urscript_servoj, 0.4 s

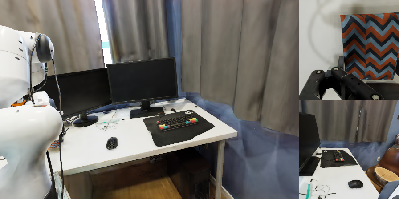R joints 65 37 11 -115 -15 148 26, 137 573 22, 1 -3 -100, -88 47 -2, 80. Camera 61 -472 533, 63 71 -32, 72 -68 -9
servoj([1.1390, 0.6376, 0.1849, -2.0072, -0.2672, 2.5901, 0.4513])
rq_move(24)

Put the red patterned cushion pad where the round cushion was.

servoj([1.1778, 0.6778, 0.1435, -1.9585, -0.3061, 2.5970, 0.5024])
rq_move(70)
